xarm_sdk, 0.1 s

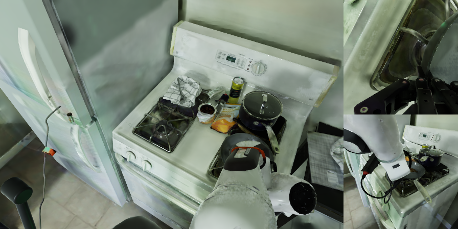R 457 -99 68, 46 23 -86, 76 40 51, 5. Camera 6 -5 853, 57 30 -76, 47 -88 0
arm.set_servo_cartesian([457.4, -98.6, 67.7, 149.3, 0.3, 117.2])
arm.set_gripper_position(46)

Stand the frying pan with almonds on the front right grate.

arm.set_servo_cartesian([454.9, -98.1, 64.5, 149.8, 0.3, 117.3])
arm.set_gripper_position(309)
